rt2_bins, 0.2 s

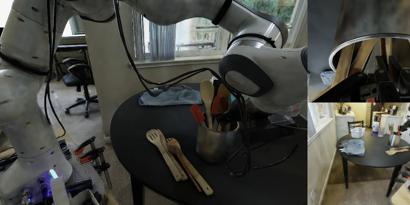R 522 -348 172, 34 53 -77, -87 49 -5, 10. Camera 12 -564 514, 58 67 -46, 75 -66 -2

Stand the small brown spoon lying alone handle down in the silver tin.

0 128 129 124 126 129 129 255
